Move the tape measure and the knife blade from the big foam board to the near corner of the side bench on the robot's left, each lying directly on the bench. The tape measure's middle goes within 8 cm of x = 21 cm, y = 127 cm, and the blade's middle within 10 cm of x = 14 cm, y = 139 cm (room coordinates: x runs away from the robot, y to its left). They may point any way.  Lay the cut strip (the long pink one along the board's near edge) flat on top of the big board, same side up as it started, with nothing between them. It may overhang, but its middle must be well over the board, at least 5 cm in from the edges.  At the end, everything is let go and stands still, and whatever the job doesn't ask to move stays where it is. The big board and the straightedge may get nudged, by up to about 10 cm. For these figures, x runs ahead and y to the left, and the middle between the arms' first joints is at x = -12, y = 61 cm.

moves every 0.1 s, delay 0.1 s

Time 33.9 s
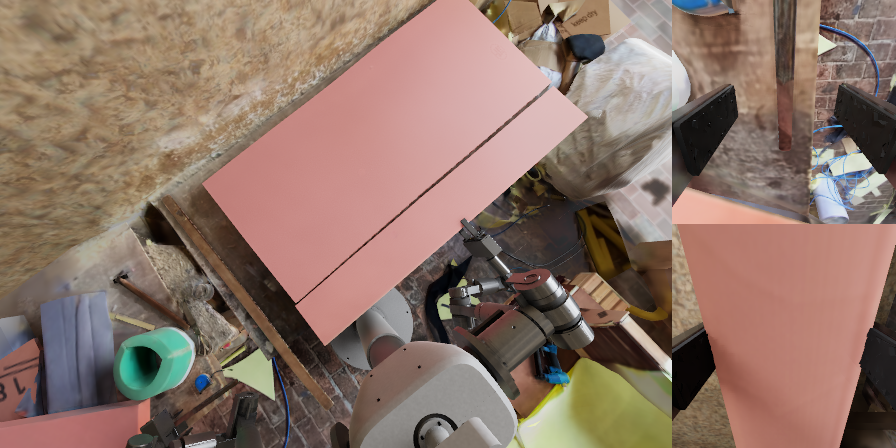C581 R631807300437501577501600500073e614776223 L357791110492600494556499417065e418765114

R500499500500500500460
R500499500500500500460
R500499500500500500460
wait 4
R502493500e498500501
R507475501500501501490e495500503
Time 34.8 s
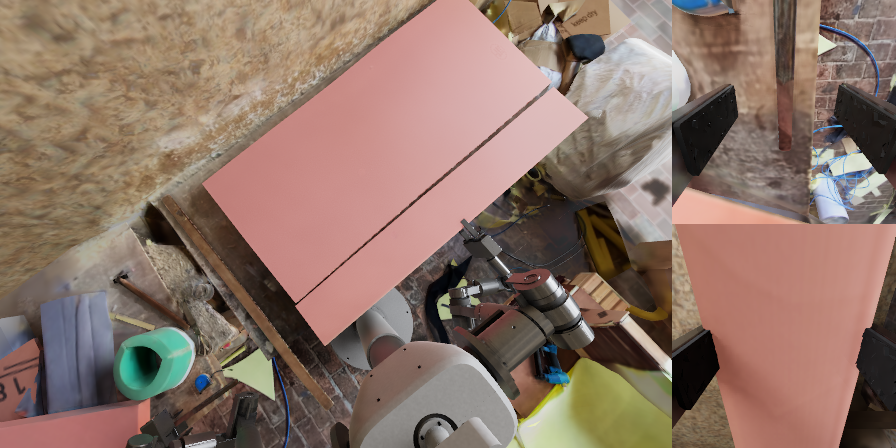C581 R631807300437501577501600500071e613776223 L357791110492600494556499417065e418765114

R509456501e492499506
R506445498e490499509
R500445495e489499509
R496454495e491499508
R495472496501499499490e494499505
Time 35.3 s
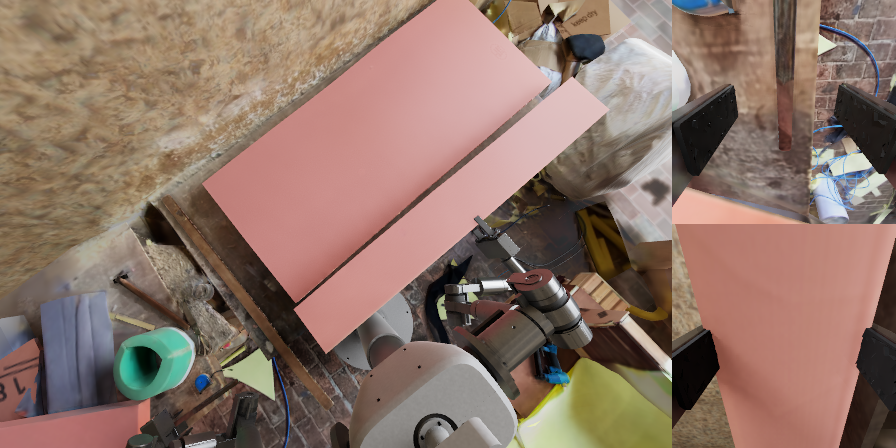C581 R634782299437500578500600500071e609776226 L357791110492600494556499417065e418765114

R498490498e499500502
hold
hold
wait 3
R497501506e497499500
R489503521e492498499
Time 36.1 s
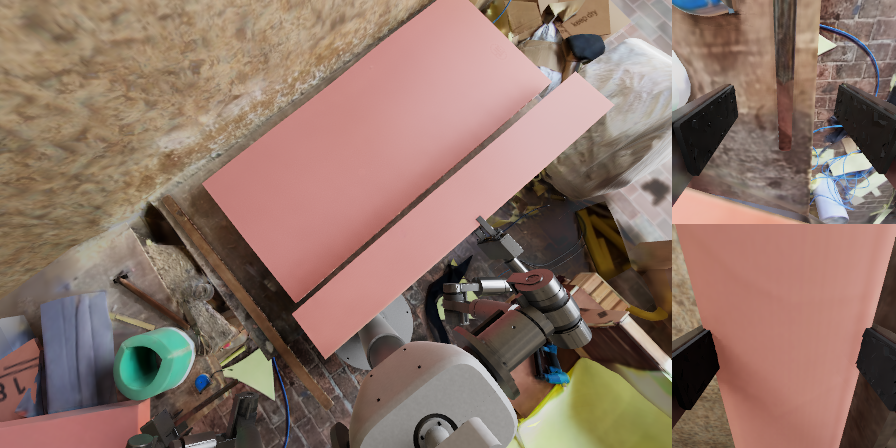C581 R633778298437500577500600500071e607775227 L357791110492600494556499417065e418765114

R478505539e486496499
R467505550500500501490e481495499
R457505555e479494497
R450504552499498501490e480494496
R450502545500498500490e483494497
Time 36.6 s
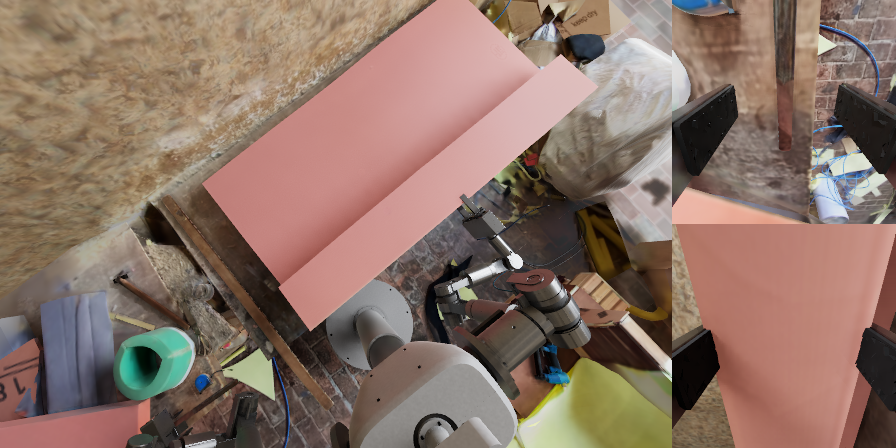C581 R617780322437500578500600500071e599773226 L357791110492600494556499417065e418765114

R457500534500499499490e485495497
R472499520e491497498
R490499507e497499499
hold
hold
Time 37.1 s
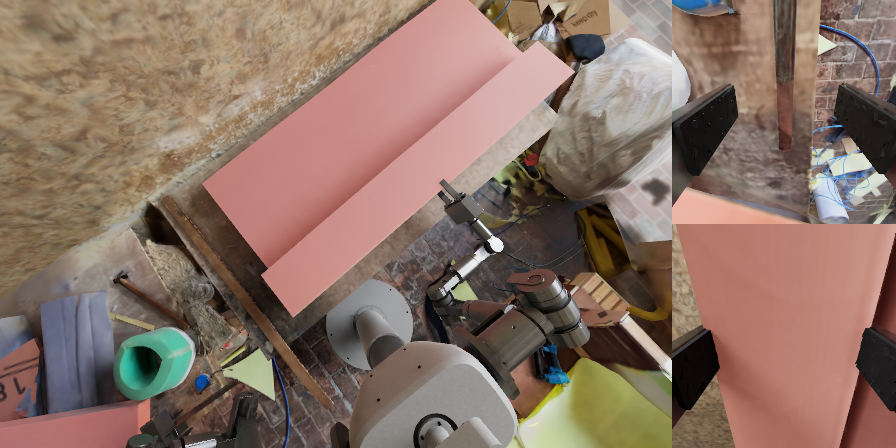C581 R601781334436501577500600499071e593771225 L357791110492600494556499417065e418765114

hold
hold
R500507500e502501500
R500521500e504501501
R500523500e504502501
R500511500e503501501
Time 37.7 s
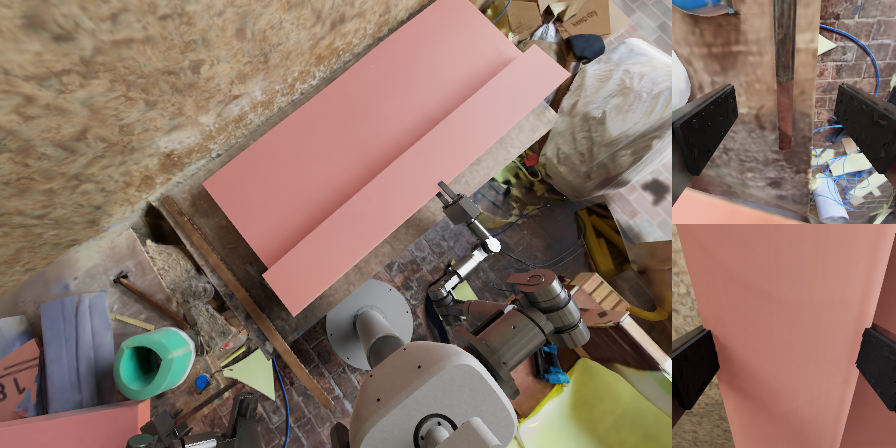C581 R601786334436501577500600499071e594772225 L357791110492600494556499417065e418765114

hold
hold
hold
hold
R500500500500500500524
R500500500500500500524
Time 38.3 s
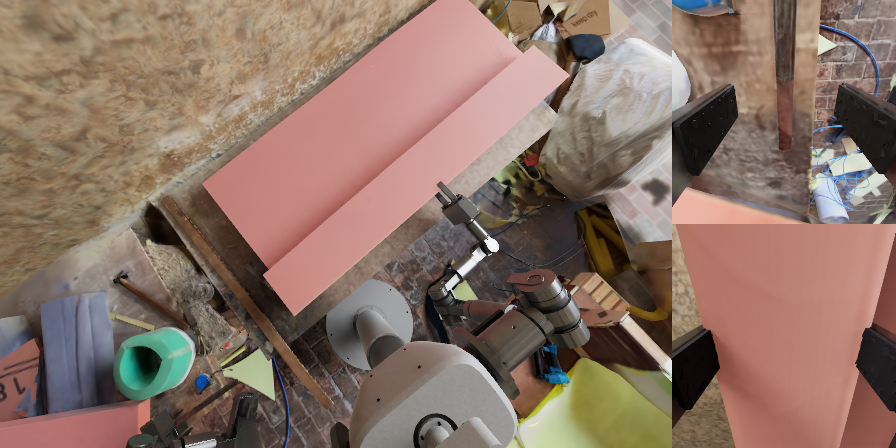C581 R601787334436501577500600500075e594772225 L357791110492600494556499417065e418765114

R500500500500500500514
hold
hold
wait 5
R514501484e509503492
R539501455e524506475
